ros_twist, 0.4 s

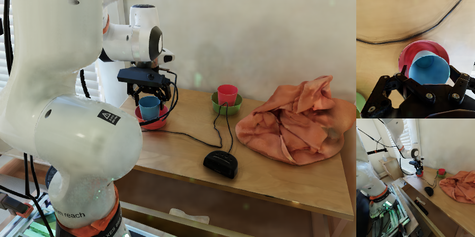R 483 119 64, -1 0 -100, -10 99 0, 88. Camera -248 -289 630, 74 31 -60, 38 -93 0

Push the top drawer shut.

twist: {linear: {x: -0.001, y: 0.000, z: 0.021}, angular: {x: 0.00, y: 0.00, z: 0.00}}
gripper: {position: 0.088}
